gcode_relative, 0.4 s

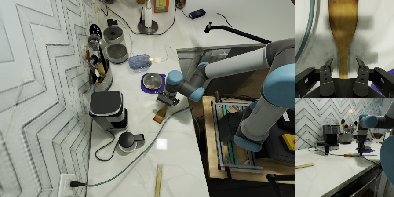R 464 -102 30, 1 0 -100, 90 -44 1, 44. Camera 567 362 962, 2 -46 -89, -100 -7 1

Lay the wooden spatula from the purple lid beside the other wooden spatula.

G91 G1 X0.2 Y-0.4 Z0.2 A0.0 B0.0 C0.0 S44.1
